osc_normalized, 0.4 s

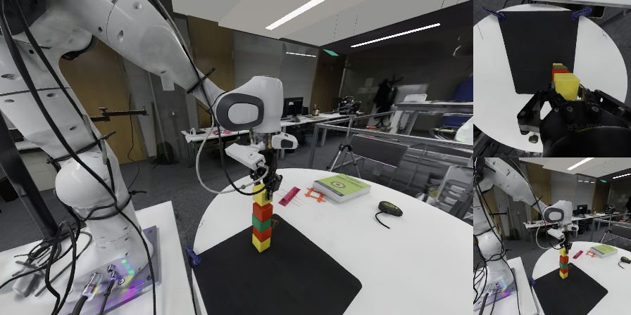R 439 -156 241, 0 0 -100, -6 100 0, 50. Camera 174 -492 540, 42 83 -37, 88 -46 -3

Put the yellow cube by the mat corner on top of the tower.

[0.009, -0.008, -0.025, 0.000, 0.000, 0.000, 0.77]
